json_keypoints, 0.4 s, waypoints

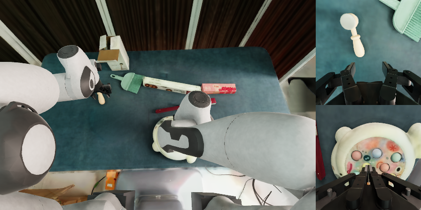R 337 -59 74, -4 14 -99, -95 -30 0, 1. L 507 317 108, 2 -1 -100, 15 -99 2, 57. Camera 112 6 875, 41 3 -91, 3 -100 -2
{"right": {"points": [342.4, -74.9, 193.1, 347.5, -55.3, 74.3, 327.1, -61.7, 74.3]}, "left": {"points": [504.3, 318.4, 228.0, 512.4, 278.8, 108.6, 500.7, 354.6, 107.4]}}

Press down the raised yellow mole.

{"right": {"points": [342.8, -75.1, 190.9, 347.7, -55.7, 72.2, 328.6, -61.6, 72.1]}, "left": {"points": [526.0, 337.7, 227.1, 536.5, 299.5, 107.5, 517.0, 373.8, 106.7]}}
